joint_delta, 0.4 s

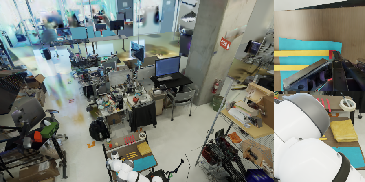R joints 56 59 -32 -98 45 144 89, 577 273 29, 1 -1 -100, 100 1 1, 0. Camera -528 370 2040, 77 -27 -57, -33 -95 0

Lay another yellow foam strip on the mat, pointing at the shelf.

R468481476517485452459523
